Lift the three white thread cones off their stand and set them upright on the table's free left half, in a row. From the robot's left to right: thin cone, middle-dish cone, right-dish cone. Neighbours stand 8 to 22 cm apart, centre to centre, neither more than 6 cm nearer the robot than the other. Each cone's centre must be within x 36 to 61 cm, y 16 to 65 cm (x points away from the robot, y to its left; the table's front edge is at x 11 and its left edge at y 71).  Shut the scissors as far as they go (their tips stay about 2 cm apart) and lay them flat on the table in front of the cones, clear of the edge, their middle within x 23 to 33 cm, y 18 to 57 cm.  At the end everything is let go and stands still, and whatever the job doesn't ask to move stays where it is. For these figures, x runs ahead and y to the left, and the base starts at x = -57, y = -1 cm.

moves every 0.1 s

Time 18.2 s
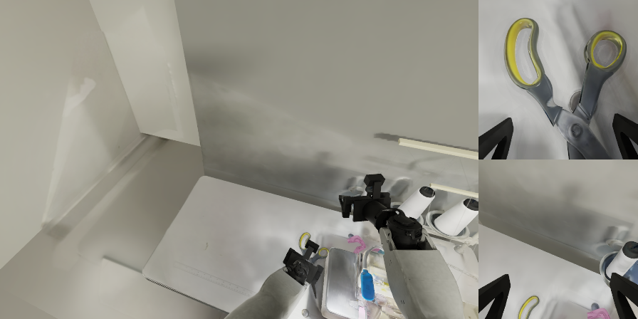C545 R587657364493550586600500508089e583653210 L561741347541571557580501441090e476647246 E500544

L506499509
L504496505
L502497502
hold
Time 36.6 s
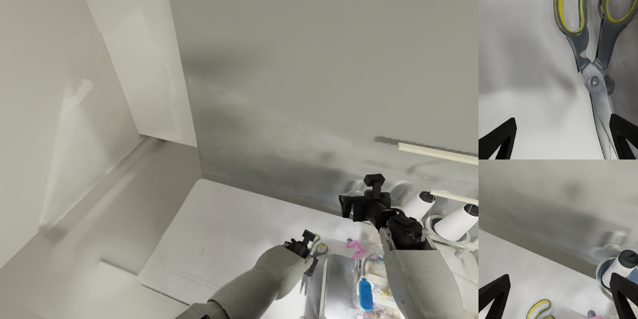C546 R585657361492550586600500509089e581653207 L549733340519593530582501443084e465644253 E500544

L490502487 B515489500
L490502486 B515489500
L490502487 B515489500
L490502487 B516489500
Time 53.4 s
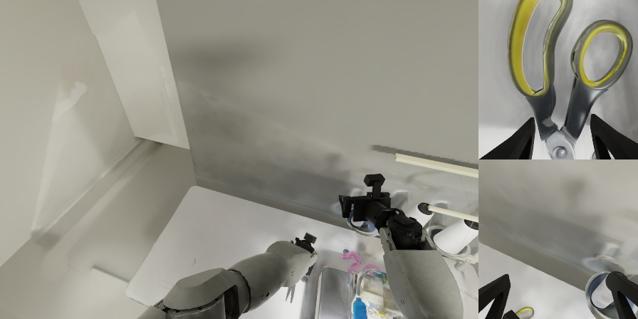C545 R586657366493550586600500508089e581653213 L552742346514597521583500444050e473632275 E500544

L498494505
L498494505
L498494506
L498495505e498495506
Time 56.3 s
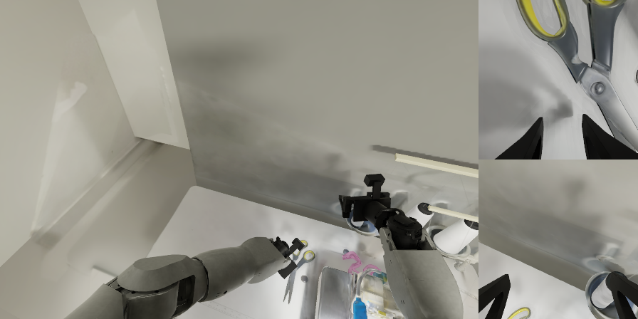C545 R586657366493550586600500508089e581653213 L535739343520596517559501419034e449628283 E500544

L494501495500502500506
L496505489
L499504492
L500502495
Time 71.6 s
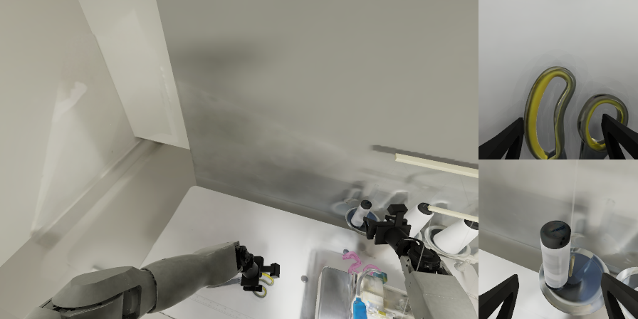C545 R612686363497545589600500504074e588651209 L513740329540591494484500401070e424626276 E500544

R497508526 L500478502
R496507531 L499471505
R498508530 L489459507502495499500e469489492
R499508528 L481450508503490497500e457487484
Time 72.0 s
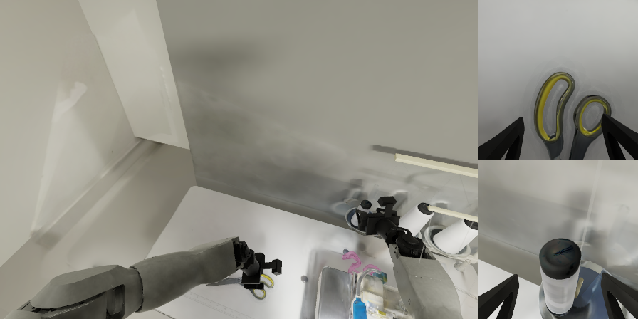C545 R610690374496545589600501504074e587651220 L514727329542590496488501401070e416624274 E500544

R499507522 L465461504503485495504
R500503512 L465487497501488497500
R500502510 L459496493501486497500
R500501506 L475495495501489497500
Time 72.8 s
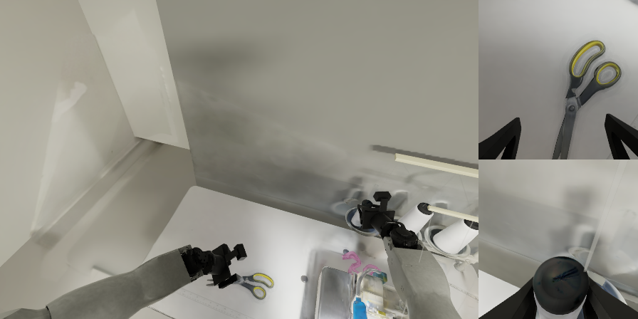C545 R610690380496545589600501504037e587651226 L486712332552581527535508407077e388618251 E500544

R499460501501500500465 L443491490501477493508
R500454501501500500465 L449487492502478492500
R501461500501500500465 L449484495503477492506
R501470500 L449485496504477492500
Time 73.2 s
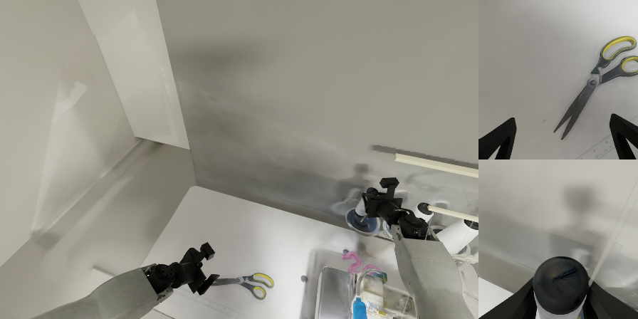C545 R610674381496543590600501504037e588651225 L466706331550572547565505424085e377612235 E500544

R501486498 L454489493503480494505
R500496498 L459491493502483495500
R500500498 L471491496501488496500
L480491499501491497500
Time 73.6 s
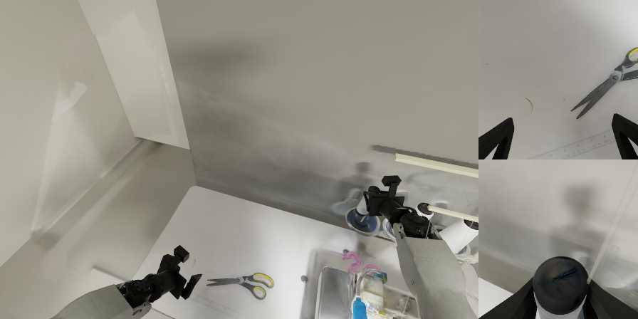C545 R610672381496544590600501504037e589651225 L452703329543568559580501440088e371606227 E500544

L490495500501495499500e498497492
L497496502
hold
hold
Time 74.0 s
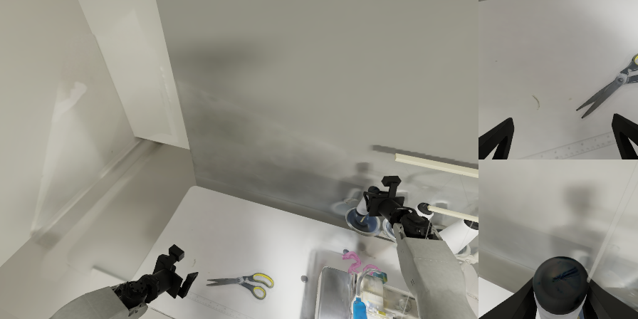C545 R610673380496544590600501504037e589651225 L450702329542567561582501443088e370606225 E500544

L501498501
L501498501
L501498501
L501498501
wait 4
B497502500
B492504500
B488507500
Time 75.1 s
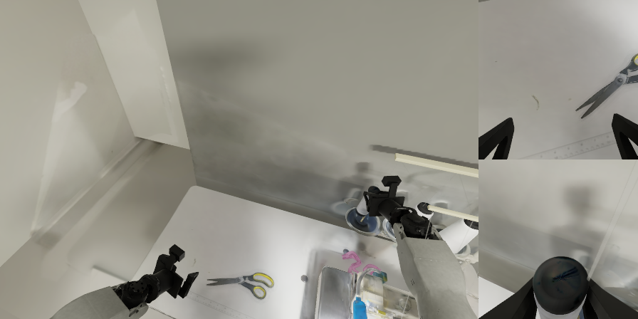C545 R610672380496544590600501504037e588651224 L450702329542567561582501443088e370606224 E500544

B485509500
B485511500
B485511500
B485511500
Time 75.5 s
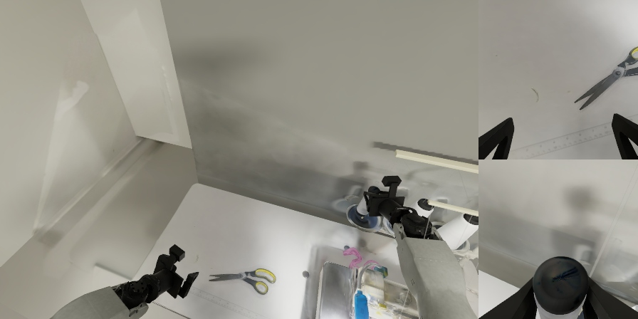C545 R611674376496544590600501504037e589652220 L451703325542567561582501443088e371607221 E500544

B484511500
B484511500
B484511500
B484511500
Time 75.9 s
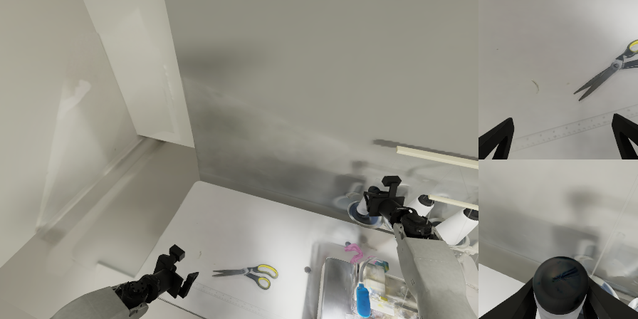C544 R611670379497544590600501503037e588649223 L451700328542567561582501443088e370604225 E500544

B484511500
B484511500
B484511500
B485511500
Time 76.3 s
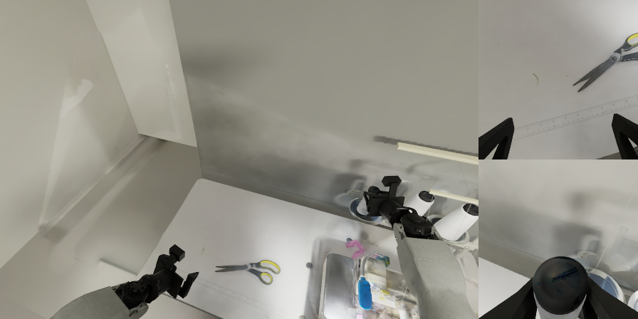C546 R609673374496544590600501505037e588651219 L449702322542567562583501444088e370606217 E500544

B485511500
B485511500
B489508500
B492506500
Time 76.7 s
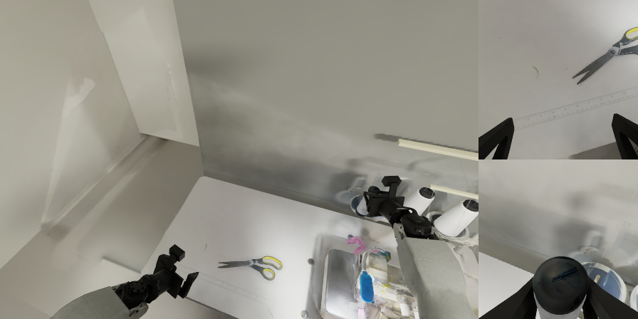C545 R608670377497544590600501503037e586648222 L448699327542567561582501442088e367603224 E500544

B496503500
hold
hold
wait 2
R489494503500503500490
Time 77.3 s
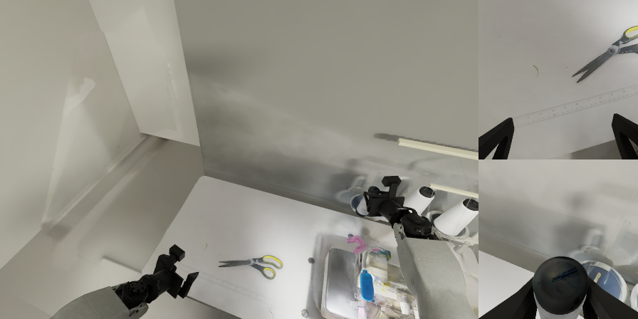C545 R612673378497544590600500503036e589651223 L452702326542567561582501443088e372606222 E500544

R478490506500505499490
R457485511500506500490
R439482515500506501490
R429483517501504502490
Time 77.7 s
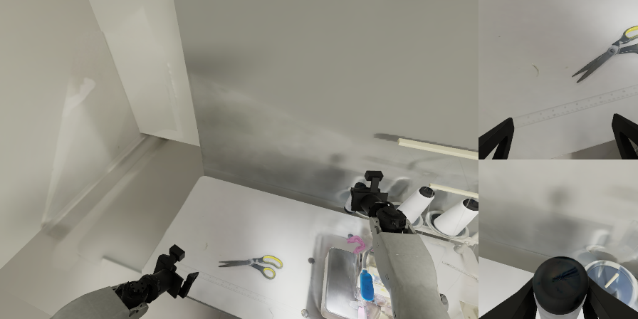C545 R596669381506546589600499494036e578653225 L452702326542567561582501443088e372606222 E500544

R427487517
R430499514501496501490
R432507511500493500490
R436514509500490500490
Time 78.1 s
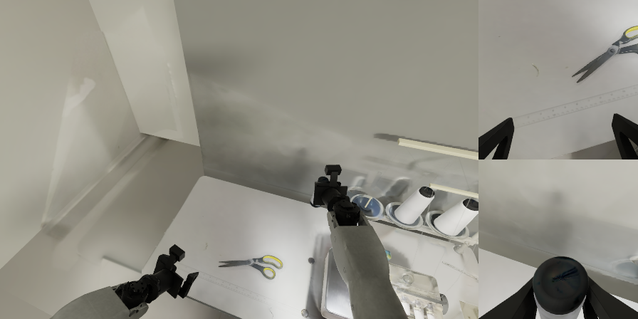C545 R566669386499545589600500501036e565653229 L452702326542567561582501443088e372606222 E500544

R438517509500489500490e498497509
R437517509500488500490e501497512
R436516509500488500490
R439515510500488500490
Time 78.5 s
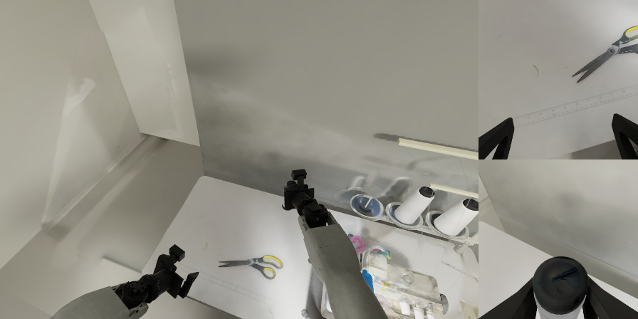C545 R540677389484545588598500518036e563652233 L452702326542567561582501443088e372606222 E500544

R439515511500488500490
R433515510501488500490
R431515510501488500490e491491526
R434521509500489500490e491490528
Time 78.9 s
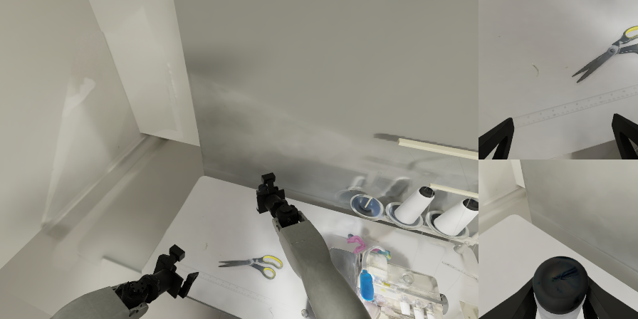C545 R512685391468545584594500535036e558649241 L452702326542567561582501443088e372606222 E500544

R441525509500489500490
R456537508500494500490
R459546503500496500490
R467550499
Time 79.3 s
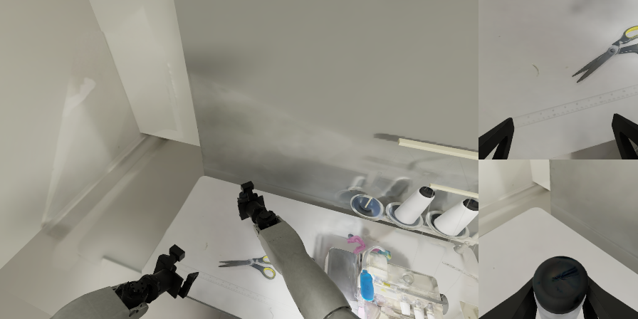C545 R495702393462544581590500543036e552645251 L452702326542567561582501443088e372606222 E500544

R474549497e483484526
R488538499e491486524
R500524505
R506512508
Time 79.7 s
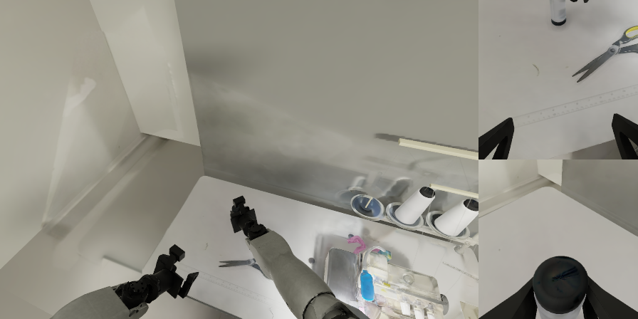C545 R490718391461546580590500544036e547640258 L452702326542567561582501443088e372606222 E500544

R501508505
R497504501
R494499500
R497499500500500500537
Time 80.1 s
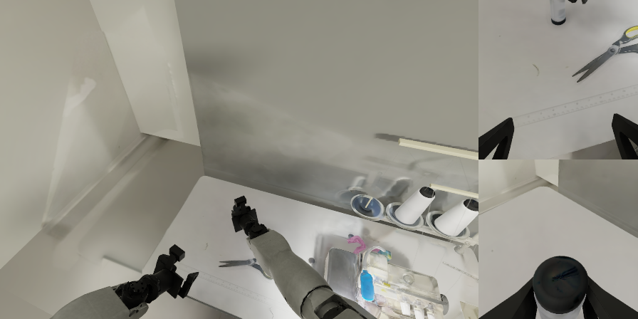C545 R491719392461545580590500544038e546639261 L452702326542567561582501443088e372606222 E500544

R499500500500500500537
R499499500500500500532
R499498500500500500511
R499498500
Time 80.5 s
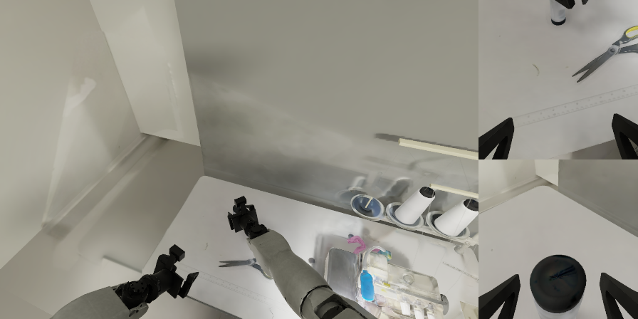C545 R491719392461545580590500544071e546639260 L452702326542567561582501443088e372606222 E500544

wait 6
R504492491500500500506
R509485482500500500506
R518476467501501500513
R532477456499503499510
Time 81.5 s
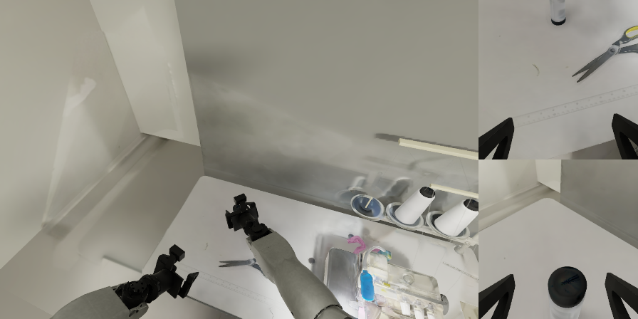C545 R491710387461543581590501543083e552645249 L452702326542567561582501443088e372606222 E500544

R545467459499509499509e544525437
R552454466500515499505e537519440
R558444480502521500500e523512450
R559439491503524500500e507507461
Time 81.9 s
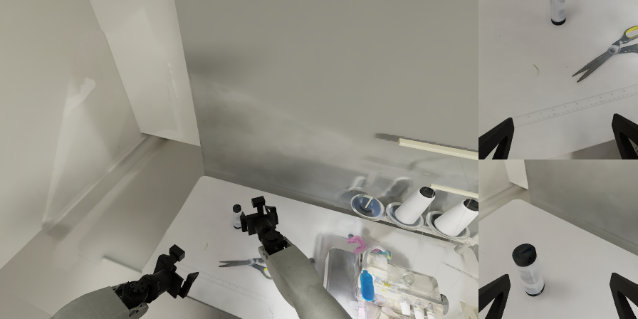C545 R512694378481543588598499521089e561652231 L452702326542567561582501443088e372606222 E500544

R553445495503523501500
R545450497502522501500
R546457497501520501500
R549461497501517502500e501500493
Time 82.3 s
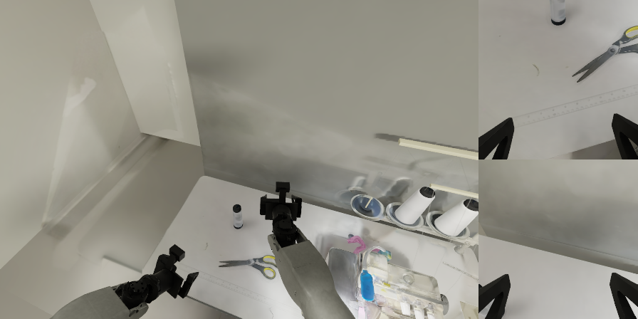C545 R533674378510541591599499490089e559653224 L452702326542567561582501443088e372606222 E500544

R557468498501514501500e514500496
R566473499502512499500
R574483499501510499500
R570491497500506499500
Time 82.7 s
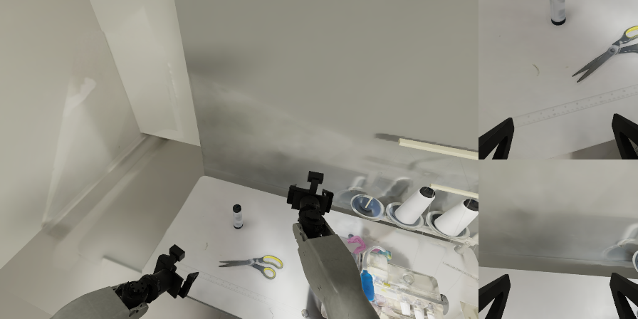C545 R560665378524539589596501473089e565653222 L452702326542567561582501443088e372606222 E500544

R567496497
R570499497500501499500
R573500497
R572500497500502499500
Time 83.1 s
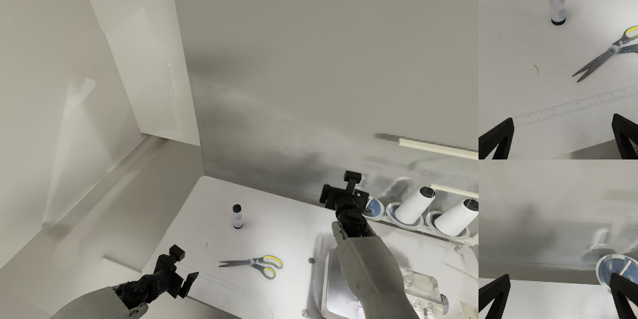C545 R587665377526539588596501471089e578653220 L452702326542567561582501443088e372606222 E500544

R570502495
R568504493
R569508489
R571512486
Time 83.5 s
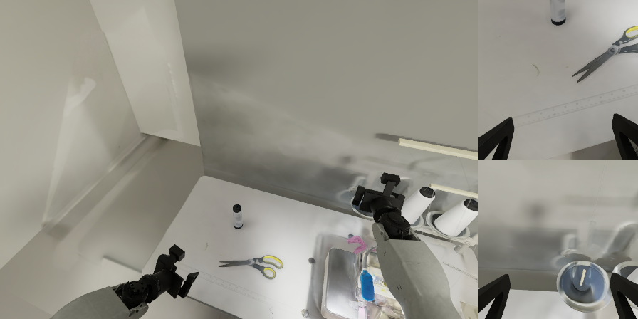C545 R614666375527539588596502470089e592651218 L452702326542567561582501443088e372606222 E500544

R568515483499499498500
R566518481499498498500
R566521480498498499500
R567523481498498499500
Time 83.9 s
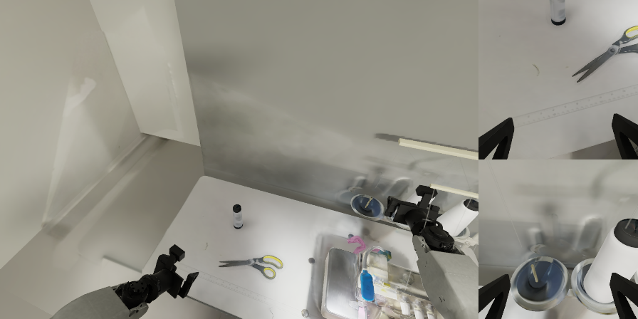C545 R640673368524539589596501473089e605648213 L452702326542567561582501443088e372606222 E500544

R560524487e522490498
R553524492e516492505
R537520497
R521514501
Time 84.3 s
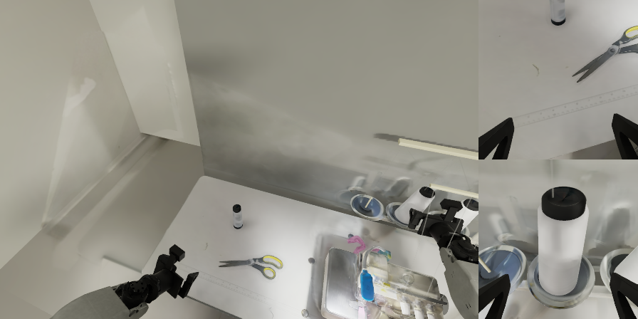C545 R659684364525541588596500473089e611645213 L452702326542567561582501443088e372606222 E500544

R511502503
R505496503
R502495502
R501497501
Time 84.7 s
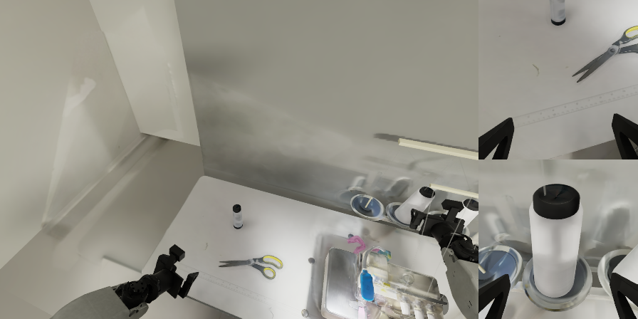C545 R661685364525540588596500473089e612645214 L452702326542567561582501443088e372606222 E500544

R501497501
R501497501
R500498501
hold
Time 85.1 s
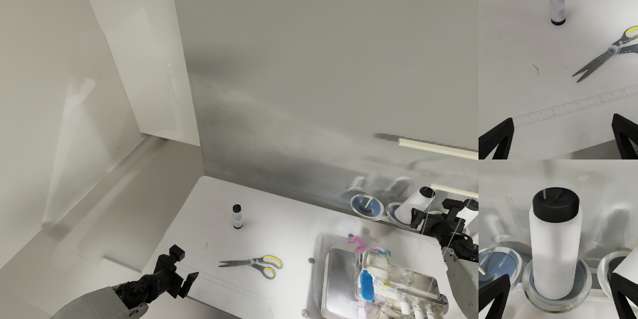C545 R661684364525540588596500473089e612644215 L452702326542567561582501443088e372606222 E500544

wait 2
R501502509
R502506518
R504508526
R506508530
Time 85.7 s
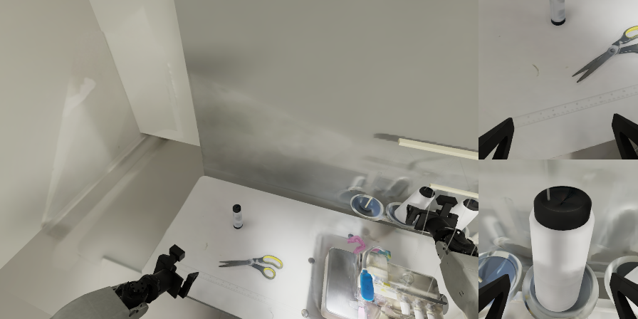C545 R661688371524540588597500474089e612644222 L452702326542567561582501443088e372606222 E500544

R508508530
R508507529
R507505523
R506504518
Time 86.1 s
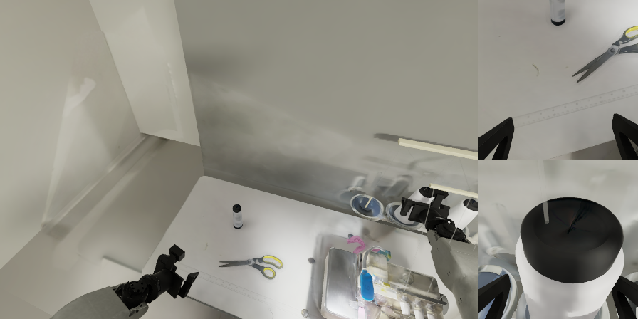C545 R663691382524540589597500474089e612642234 L452702326542567561582501443088e372606222 E500544

R503501510501500500460
R501501503500500500460
R500500499500500500460
R500501498500500500460
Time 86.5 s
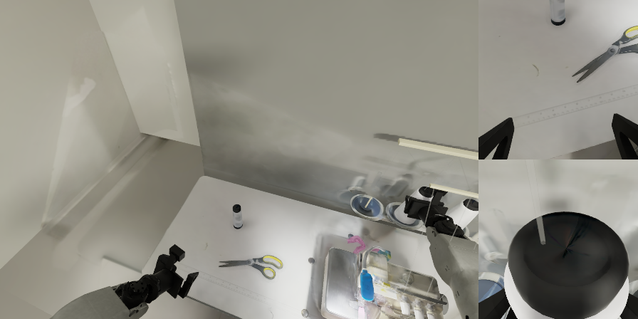C545 R664691384524539589596500474059e612641238 L452702326542567561582501443088e372606222 E500544

R500501499499500500460
R500501499499500500460
R500490499
R500479499
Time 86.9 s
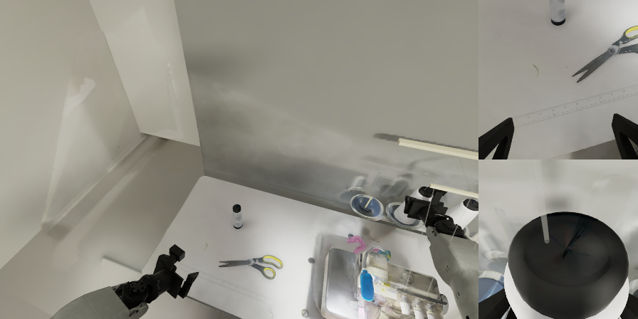C545 R663690383524540588597500474059e612641237 L452702326542567561582501443088e372606222 E500544

R500467499
R501457501
R501455501
R501456501
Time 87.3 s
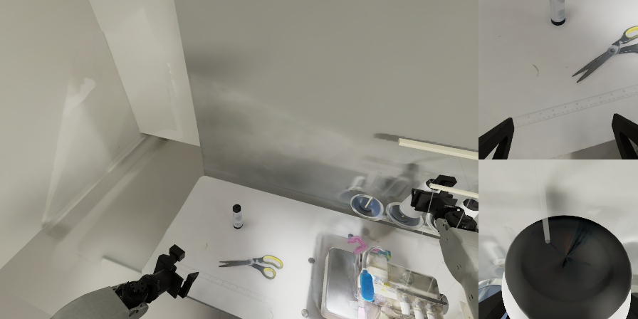C545 R663677383523541588597500474059e614641233 L452702326542567561582501443088e372606222 E500544

R501465501
R502473501
R502485500
R501491500
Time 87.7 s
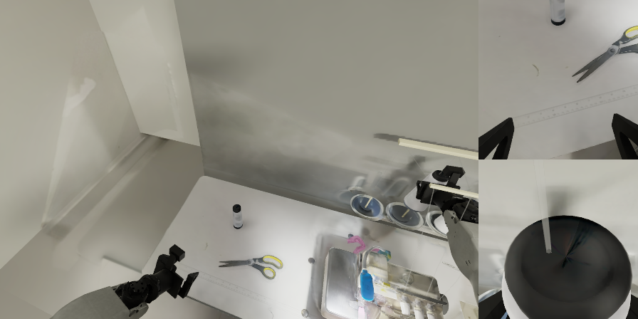C545 R663668384523540588597500475059e616641232 L452702326542567561582501443088e372606222 E500544

R502496500
R502497500
R502496500
R502496500
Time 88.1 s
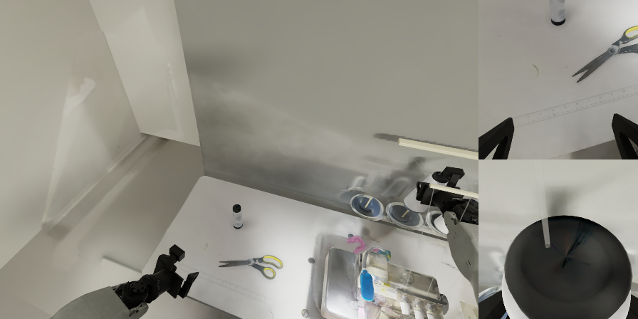C545 R663669383523541588597500475059e616641231 L452702326542567561582501443088e372606222 E500544

R502496501
R501496501
R501496500
R500497500
R500498501
